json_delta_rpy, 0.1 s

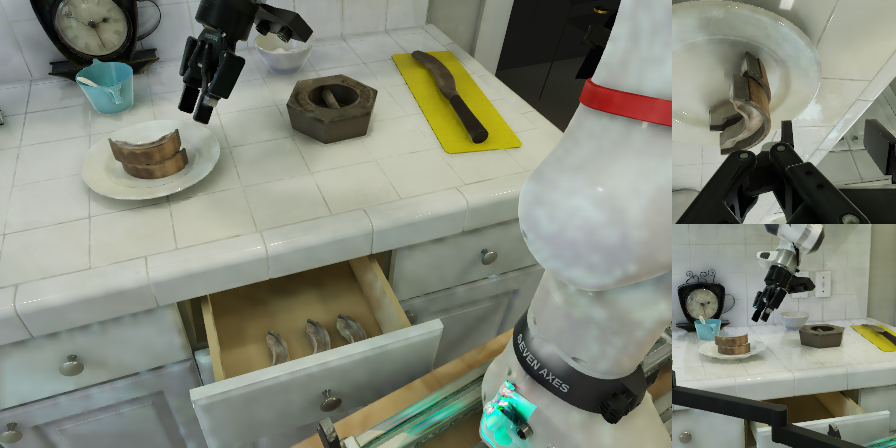R 517 219 333, -19 55 -81, -98 -8 18, 55. Camera -130 374 714, 62 -38 -69, -51 -86 1

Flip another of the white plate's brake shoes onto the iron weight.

{"arm": {"position": {"x": 6.5, "y": 0.7, "z": 1.3}, "rotation": {"roll": 1.1, "pitch": -1.0, "yaw": 0.6}, "grip": 0.63}}
